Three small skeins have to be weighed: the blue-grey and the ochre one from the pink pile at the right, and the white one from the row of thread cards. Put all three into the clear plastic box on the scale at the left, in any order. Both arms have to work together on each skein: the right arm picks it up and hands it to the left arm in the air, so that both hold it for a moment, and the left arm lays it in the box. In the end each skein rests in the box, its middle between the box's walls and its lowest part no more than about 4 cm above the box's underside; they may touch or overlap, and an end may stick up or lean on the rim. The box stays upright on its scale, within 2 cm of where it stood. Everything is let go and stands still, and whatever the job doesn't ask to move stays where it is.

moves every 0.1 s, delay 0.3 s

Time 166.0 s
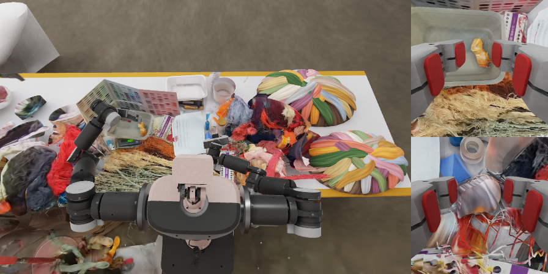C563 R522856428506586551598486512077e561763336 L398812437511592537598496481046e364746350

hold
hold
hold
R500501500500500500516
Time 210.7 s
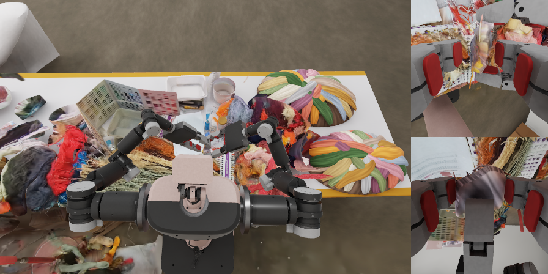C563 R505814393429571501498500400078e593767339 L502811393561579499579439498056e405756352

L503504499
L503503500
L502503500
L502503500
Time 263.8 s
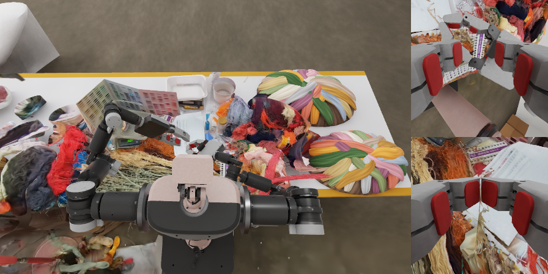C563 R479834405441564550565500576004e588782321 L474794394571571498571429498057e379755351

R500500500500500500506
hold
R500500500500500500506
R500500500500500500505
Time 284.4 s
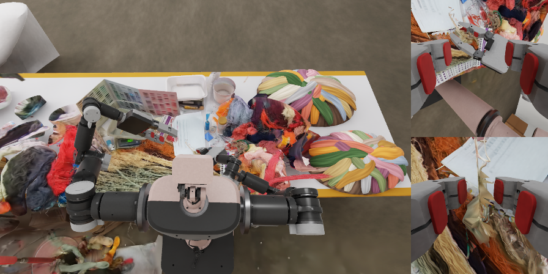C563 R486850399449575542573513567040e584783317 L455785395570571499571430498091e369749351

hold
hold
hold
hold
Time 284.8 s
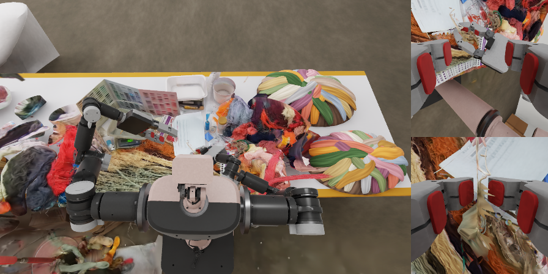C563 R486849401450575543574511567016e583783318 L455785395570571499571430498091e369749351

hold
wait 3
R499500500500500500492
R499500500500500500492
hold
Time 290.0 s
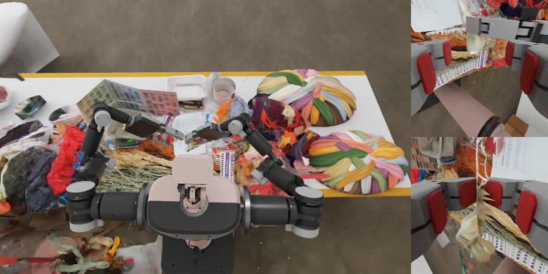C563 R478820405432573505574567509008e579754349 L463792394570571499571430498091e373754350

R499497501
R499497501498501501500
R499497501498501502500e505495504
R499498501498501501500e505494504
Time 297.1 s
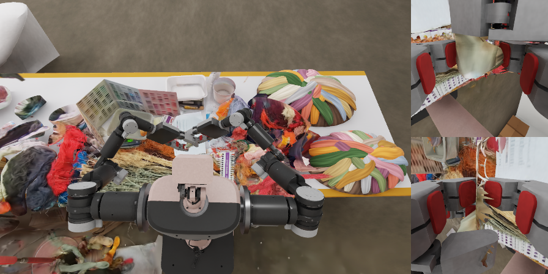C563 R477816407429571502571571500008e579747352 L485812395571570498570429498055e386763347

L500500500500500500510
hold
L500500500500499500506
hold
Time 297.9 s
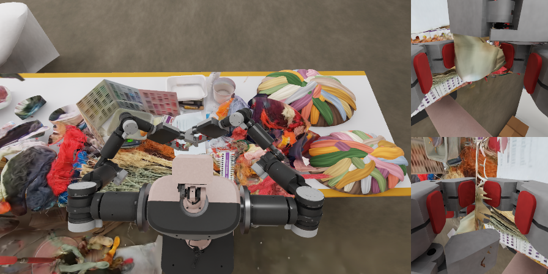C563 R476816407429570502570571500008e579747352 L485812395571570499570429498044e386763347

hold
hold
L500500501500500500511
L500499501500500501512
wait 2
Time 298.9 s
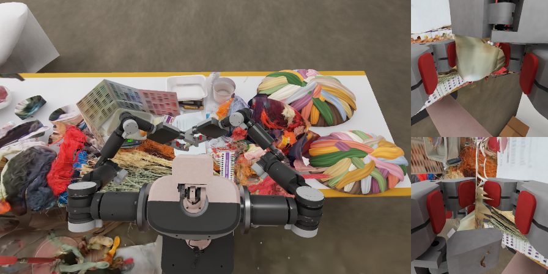C563 R476816407429570502570571500008e579747352 L485812395571571499571429498055e386763347

R500500499499500500540
R500500500499500500540
R500500501500500500518
hold
hold
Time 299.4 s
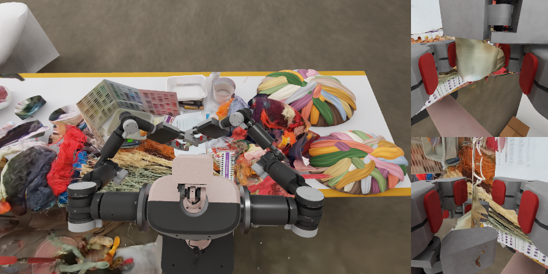C563 R477817407430571501571570499040e579747352 L484812395571571499571429498055e386763347

hold
hold
hold
hold
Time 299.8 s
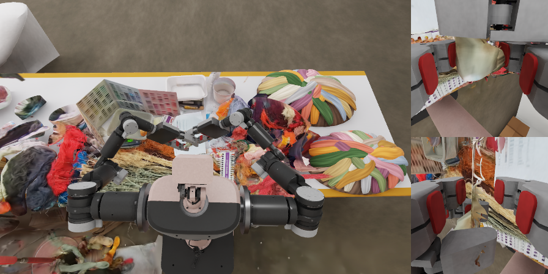C563 R477817407430571501571570499050e579746352 L484812396571571499571429498055e386763347

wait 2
R504496500
R508491501
R510490502
R511491503
R511491502
R510490502
R510490503
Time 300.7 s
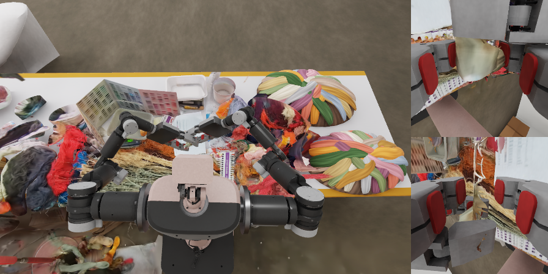C563 R481813407429571501571571499050e581746353 L484812396571571499571429498055e386763347

R509491503
R519483502 L488488500
R530475502 L475476500
R526483501499503499500 L478482504502502500500
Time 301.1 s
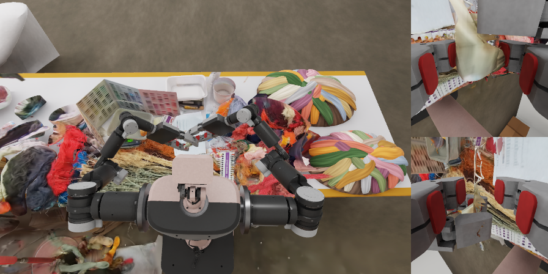C563 R484809407429571501571571499050e585746353 L484812396571571499571429498055e386763347

R517493498498505498500 L486492505503504501500
R513497495498505498500 L489496503503504503500
R513497495498505497500 L489496503503504503500
R513498495497505497500 L490497503503505502500
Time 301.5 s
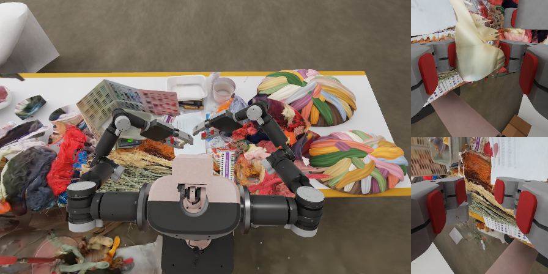C563 R494801407430571503571570495050e591746354 L477806396570571498571430494055e382759349

R510498496498504498500 L492498503502504502500
R509500495499504498500 L491498504502503502500
R510501493498504498500 L488499505502504502500
R511502493497504498500e510503498 L487500506502504502500
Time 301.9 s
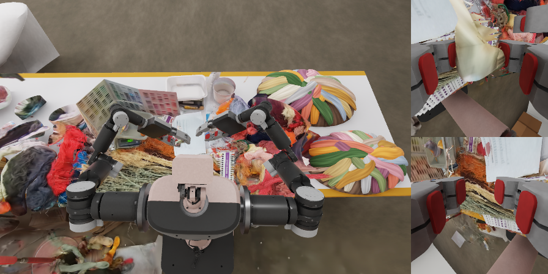C563 R499800405433574505573567487050e595749352 L473805398567574497573433487055e381755352

R510501493497505498500 L487499507503504502500
R511501493498505497500 L487499506503505502500
R511502493498505497500 L487499506503505503500
R506501496499503498500 L492499504502503502500
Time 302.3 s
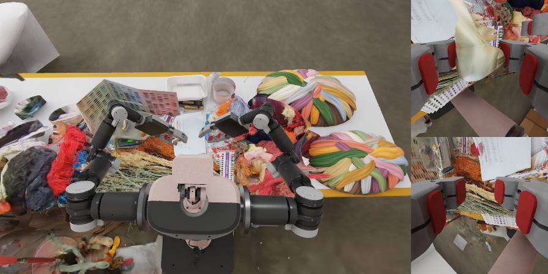C563 R503800402435576506574565480050e598751351 L467805400565576495574436480055e380751354

R507501495498503498500 L492500504502503501500
R510501492497505498500 L490501504502504502500
R512502492498505498500 L489500505503505503500
R512502492498505497500 L489500506503505503500
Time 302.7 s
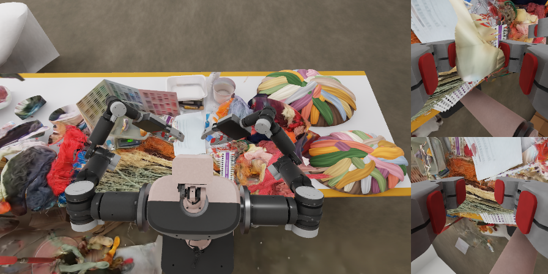C563 R506800400438578508575562475050e599752350 L464804402562578494574438474055e380747356

R511502492497506497500 L489501506503505503500
R507501494498504498500 L492500504502504502500
R508501494498504498505 L492500503502504502500
R511501493497505497505 L490500505503505502500
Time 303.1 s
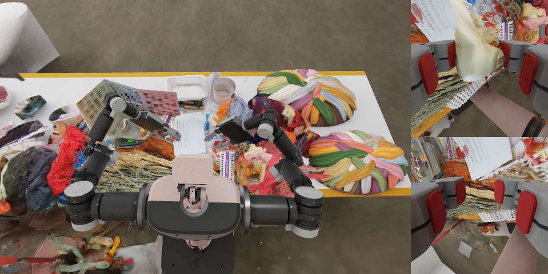C563 R511801396442581510574557465050e601754349 L458805404558581493575443465055e380742358

R512501492497505497500 L489500505503505502500
R511501492498505498500 L489500505503505503500
R511501492498505497500 L489501505503505503500
R508501494498504498500 L492500504502504502500
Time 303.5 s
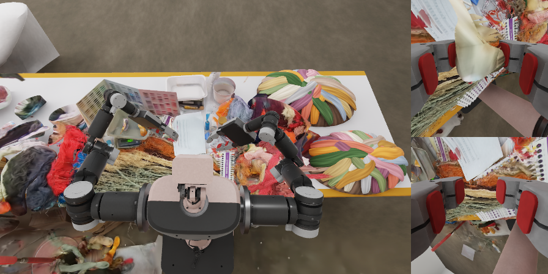C563 R515801393445583510574553459056e602754349 L455805406556583493574446459055e381739359

R508501494498504498500 L492500504502504502500
R511501493497505497500 L490500505503505502500
R511501492497505497500 L489500505504505503500
R511501492497506498500 L489500505503505503500
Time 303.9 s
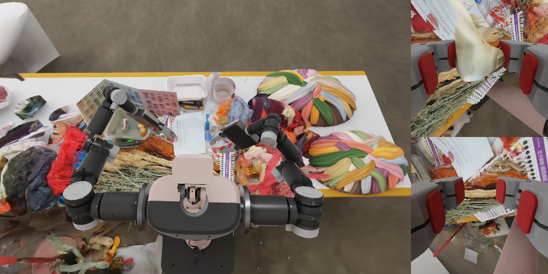C563 R519802390449586511572549451055e603755348 L450805408552585492572451451055e382734361

R511501492497506498500 L489501505503505502500
R509501494498504498500 L492500504502503502500
R508501495499503498500 L492500504502504502500
R510501493498505497500 L490500505503505502500
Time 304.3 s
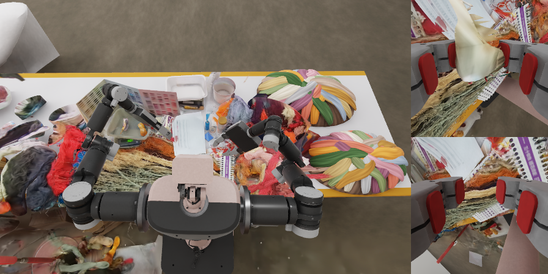C563 R524802387454588511569544443055e604755348 L446806410548587492570456443055e382730361

R511501492497506497500 L489500505503505503500e506495501
R511501492497505497500 L489501505503505503500
R511501492497505497500 L491500505503505502500
R508501494498504498500 L492500504502504502500
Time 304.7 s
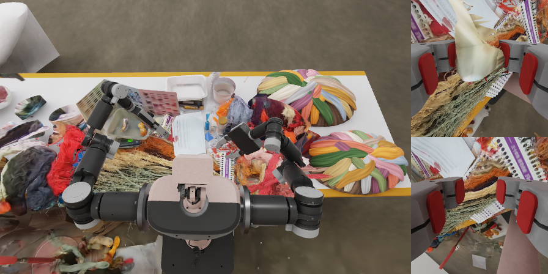C563 R528803383458590511567539436055e604755348 L441806412544589493567462437055e384727362

R508501494498504498500 L492500504502504502500
R510501493498505498500 L490500505503505502500e502495501
R511501492498505497500 L489500505503505503500e501496500
R512501492497505497500 L489500505503505503500
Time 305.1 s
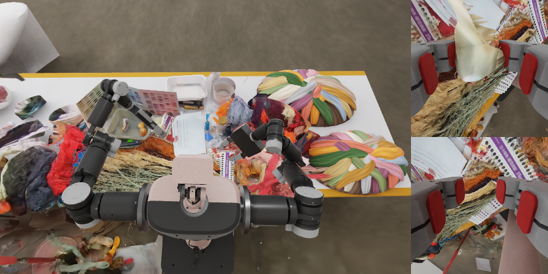C563 R532803380462592510563534430055e604754348 L438806413541591493564465431055e386723363

R511501492497505497500 L489500505504505503500e500496500
R508501495498504498500 L492500504503503502500e499500500
R508501494498504498505 L491502503502504502500e503494500
R510502492497505498505 L490501504502505502500e506490501
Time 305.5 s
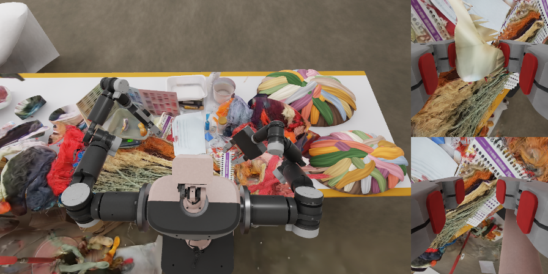C563 R537804377467594509559528424055e604754349 L433806416537593495559472424055e388720363

R511502492497505498500 L490500505503505502500
R512502492498506497500 L490500505503505503500
R511502492498506497500 L489500505503505503500
R508502494498504498500 L492500504502504502500
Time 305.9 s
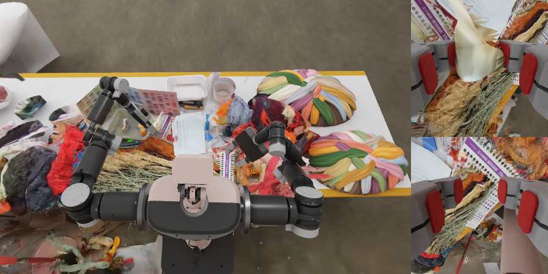C563 R541805374470595508555524420061e604754349 L429807417534594495556476421055e388718363

R508502494498504498500 L492500504502504502500
R510503493497505497500 L490501504503505502500
R511504492497505497500 L489501505503505502500e497502500
R511503492497505498500 L489501505503505503500
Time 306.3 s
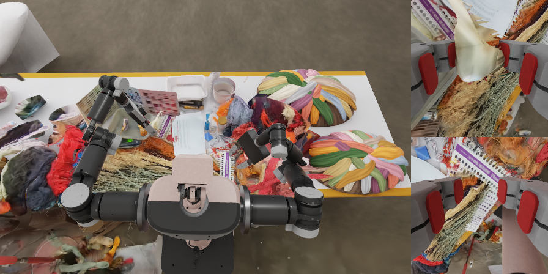C563 R545805371474596507549519415060e605754349 L425807419530595497550481416055e389716363

R511503493497505498500 L489500505503505503500
R509503495498504498500 L492500504502504502500
R509503494498504497500 L492501504502504502500
R510504492498505497500 L490501504503505502500e494505500
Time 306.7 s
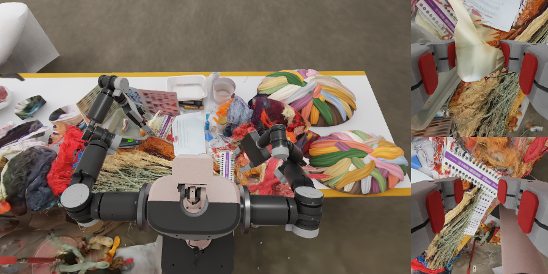C563 R550807367478598504543513411060e605754349 L421807421527596499544487411055e389715363

R511504492498505498500 L489500504503505503500e492508500
R511504492497506497500e508497500 L488501504503505503500
R511504492497506497500e508496501 L489501505503505502500
R510503494498504498500 L491501504502504502500
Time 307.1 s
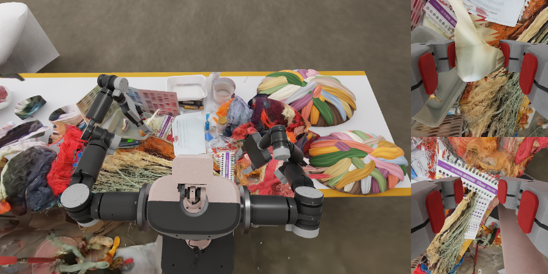C563 R553808365481598503538510408060e606754348 L418807424524597502539492408055e388715363

R510503494498504498500 L491501504502504502500
R510503493497505497500 L489501504503505503500e494509499
R511504492497505497500 L489501505503505503500e493511499
R511504492498505497500 L489502504503505502500
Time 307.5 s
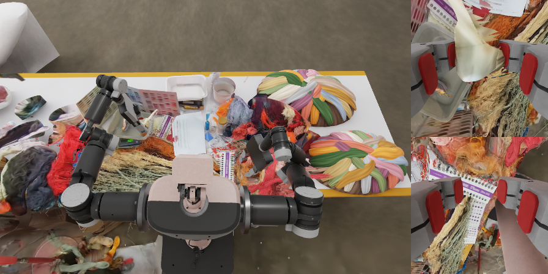C563 R558810362485599500531505405060e609753348 L413808425521598503533496406055e386717363

R512504493498506497500 L489501505503505502500e493508499
R510503494498505498500 L491501504502504502500
R510503494498504498500 L492500503502504502500
R512504493498505497500 L490500504503505503500
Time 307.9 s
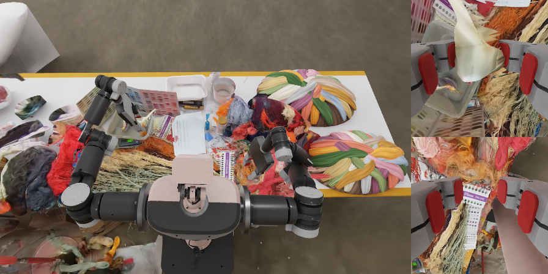C563 R562811358489599497524499403060e611752348 L409808428518598507525503403055e384720363

R512504492498506497500 L489501505503505503500
R512504492497505497500 L489502505503505502500
R513504493497505497500e508498497 L489501505503505502500
R510503494498505498500 L491501504503504502500
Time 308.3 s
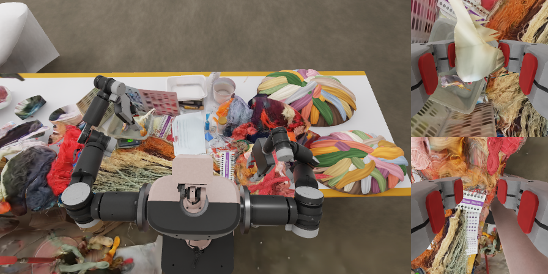C563 R566813355492599494516495401060e617749347 L405808430515598510519507402055e382722362

R510503494498505498500 L490501504503504502500
R511504493498505497500 L488501504503505503500
R511504492497505497500 L488501505503505503500
R511504492497505497500 L488502505502505503500
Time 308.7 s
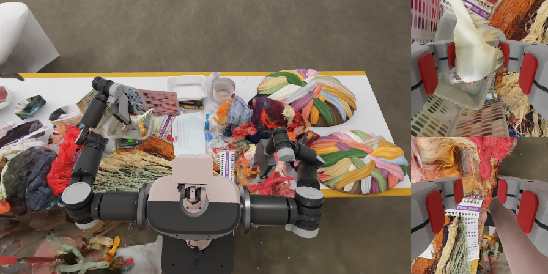C563 R570814352495599490509491401060e621747347 L401808432513598514512512401055e379724362

R511504492497506497500 L488502505502505503500
R509503493498504498500 L490500504503504502500e498508498
R505502497 L490502504503504502500e497510497
L490505505503505502500
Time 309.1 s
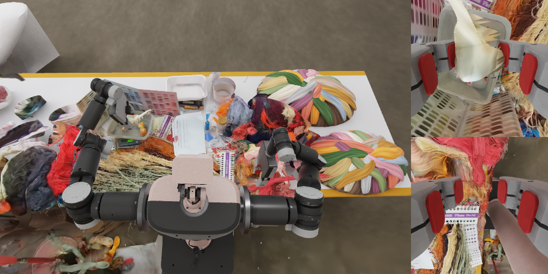C563 R575816348498599486500486401060e623747346 L395809434509598516502516401055e376726361

L488505506503505502500
L487504506503505503500
L488504506503506503500
L493503503502504502500
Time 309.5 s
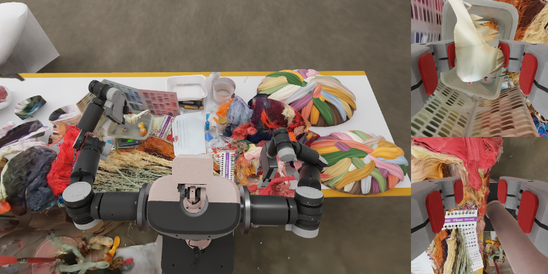C563 R577816347499599485498485401060e624747345 L391810436508598521495521402055e374729360

L494506503501502502500
L494509505502503502500
L494510505502504502500
Re497504500 L494510504502504502500
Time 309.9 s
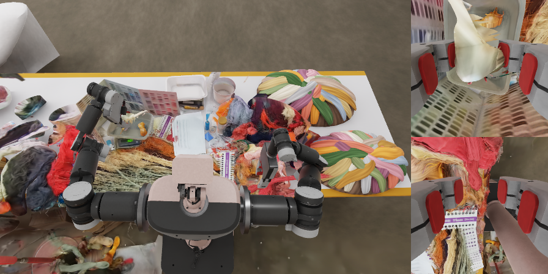C563 R577816347499599485498485401060e624747345 L387811439506597524488524404055e372732358

Re497504500 L496506502
L499506502
L500508502
L500509502
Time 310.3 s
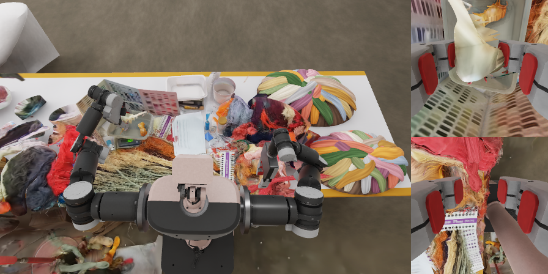C563 R578817347500599485498485401060e624747345 L385816440505596526483526405055e371734358

L500508502
L501506501
L501506501
L500506502
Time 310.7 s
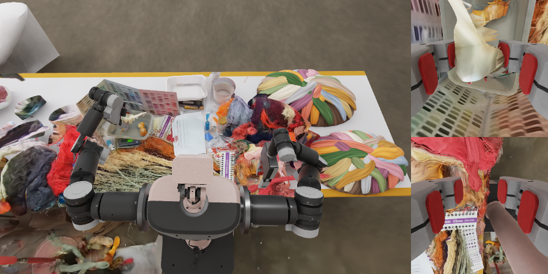C563 R577817347500599485498485401060e624748345 L385818442504596526483527405055e371735358

L500505501
L500504501
L500504501
L500503501
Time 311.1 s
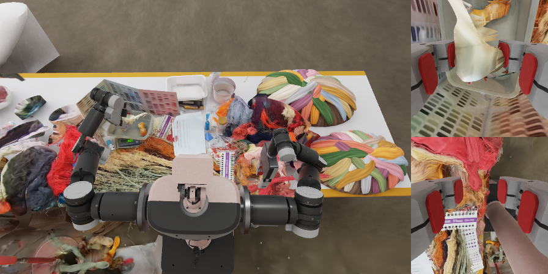C563 R577817347500599485498485401060e623748345 L385820442504596526483527405055e372735358

L500503500
L500503500
L500503501
L500503501
